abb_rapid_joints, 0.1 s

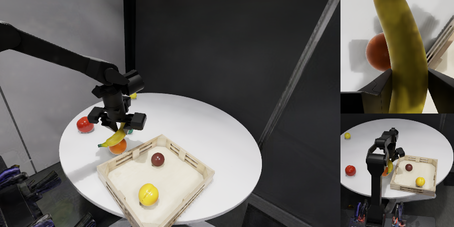R joints -6 112 87 -51 -8 -34, 426 -18 127, 26 12 -96, 48 -88 2, 29. Camera 127 -410 475, 75 47 -47, 58 -81 11
MoveAbsJ [-5.7,112.4,87.1,-50.5,-8.4,-33.8], vmax, fine, tool0;
g_MoveTo 29.4;

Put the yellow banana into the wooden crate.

MoveAbsJ [-14.4,111.2,88.6,-53.3,-9.0,-36.1], vmax, fine, tool0;
g_MoveTo 18.0;
